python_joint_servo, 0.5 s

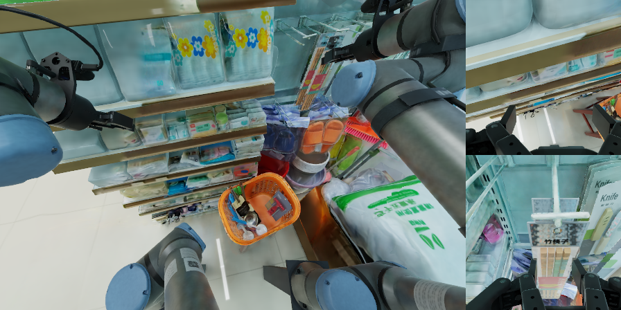R joints -82 -84 -97 -38 96 -5, 624 -297 1348, 76 21 -62, 26 -96 0, 43. L joints -44 -55 -110 -84 70 41, 380 347 1271, 48 0 -88, -1 -100 -1, 87. Camera 70 7 1602, 56 2 -83, 3 -100 -1
right.servo_j([-1.426, -1.466, -1.691, -0.657, 1.668, -0.093])
right.gripper.move(0.043)
left.servo_j([-0.776, -0.955, -1.918, -1.467, 1.224, 0.723])
left.gripper.move(0.087)

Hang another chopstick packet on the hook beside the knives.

right.servo_j([-1.423, -1.481, -1.680, -0.651, 1.666, -0.091])
right.gripper.move(0.004)
left.gripper.move(0.088)
